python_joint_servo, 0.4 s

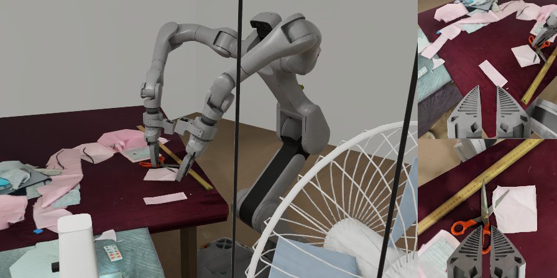R joints 74 -71 -158 -123 -9 -3 55, 372 -309 19, 0 0 -100, 70 72 0, 21. L joints -82 42 150 -126 -110 26 7, 462 77 130, 24 -34 -91, -82 -57 0, 46. Base. Camera 1247 1398 828, -53 -78 -34, -83 56 0
right.servo_j([1.296, -1.238, -2.759, -2.143, -0.163, -0.045, 0.953])
right.gripper.move(0.021)
left.servo_j([-1.436, 0.738, 2.614, -2.192, -1.918, 0.457, 0.116])
left.gripper.move(0.046)
base.move(0.000, 0.000, 0.000)

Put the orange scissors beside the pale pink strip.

right.servo_j([1.303, -1.237, -2.755, -2.143, -0.155, -0.040, 0.971])
right.gripper.move(0.009)
left.gripper.move(0.048)
